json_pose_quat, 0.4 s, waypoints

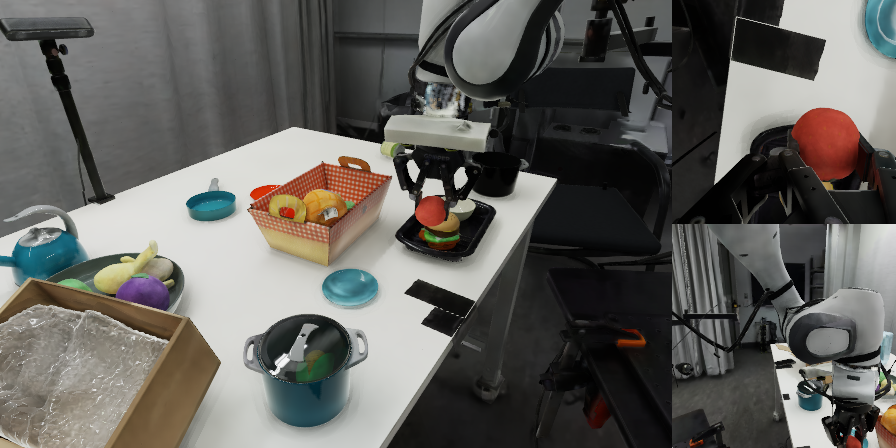R 411 -257 126, 1 -3 -100, 96 -28 1, 43. Camera 482 397 459, 12 -87 -48, -99 -13 -2
{"arm": {"position": [0.411, -0.257, 0.126], "rotation": [0.013, 0.799, 0.601, -0.006], "gripper": 0.043}}

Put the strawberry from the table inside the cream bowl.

{"arm": {"position": [0.358, -0.423, 0.124], "rotation": [-0.001, 0.795, 0.607, 0.001], "gripper": 0.003}}
